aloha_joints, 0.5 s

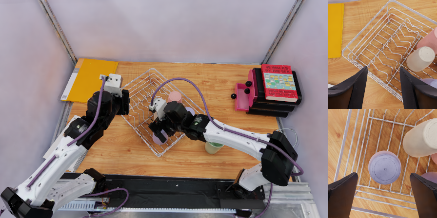R joints 56 86 62 -18 1 0, 234 31 163, 43 61 -67, 82 -57 0, 80. L joints -31 53 55 -25 -18 -7, 292 187 294, 91 -19 -36, -20 -98 0, 46. Camera -167 9 974, 52 2 -86, 1 -100 -1
[-0.545, 0.933, 0.969, -0.440, -0.321, -0.123, 0.54, 0.981, 1.506, 1.085, -0.318, 0.012, 0.008, 0.94]

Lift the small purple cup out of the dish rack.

[-0.545, 0.933, 0.969, -0.440, -0.321, -0.123, 0.54, 0.968, 1.634, 1.002, -0.105, -0.001, 0.002, 0.94]
